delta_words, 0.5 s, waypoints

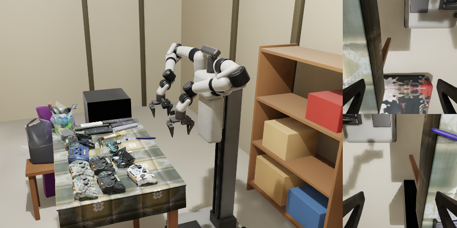R -63 705 1920, 1 100 0, -94 1 -35, 89. L 47 704 1621, 0 100 0, 94 0 35, 89. Base. Camera 830, 0 34 94, 100 0 0

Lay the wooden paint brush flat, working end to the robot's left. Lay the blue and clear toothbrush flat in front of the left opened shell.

R right 0 L right 0 tipaway 0 B525500500
